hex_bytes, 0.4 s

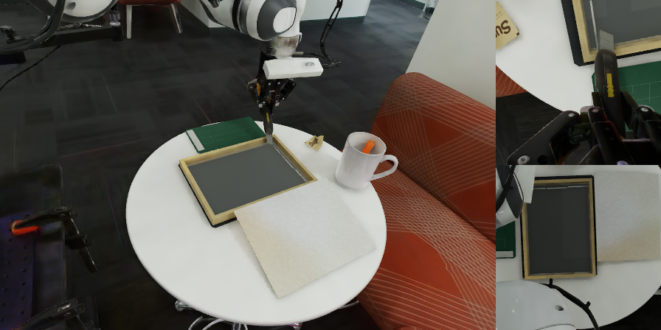R 94 458 736, 0 100 1, -95 0 -31, 25. Camera 551, 6 67 74, 100 -9 0

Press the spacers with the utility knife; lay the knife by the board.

8027FC801800800800FE8
